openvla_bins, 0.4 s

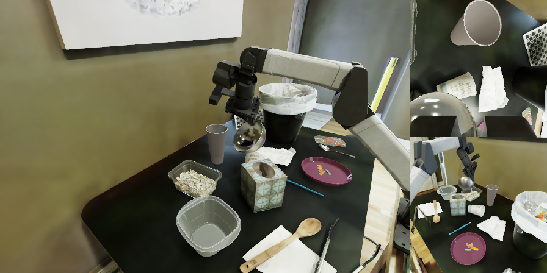R 167 -48 697, 7 50 86, 41 -80 43, 4. Camera 546, -3 -89 -46

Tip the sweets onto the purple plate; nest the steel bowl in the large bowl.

98 150 101 133 133 174 0
